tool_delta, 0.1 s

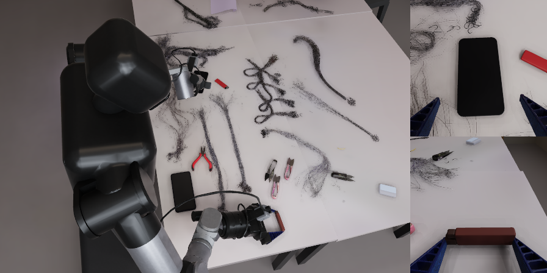R 260 1149 384, 91 35 22, 24 0 -97, 78. L -45 1109 1023, 16 69 70, 98 0 -22, 98. Camera 1165, 0 84 55, 100 0 0

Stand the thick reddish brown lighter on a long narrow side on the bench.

R500500500500500500488 L497501517500499500492
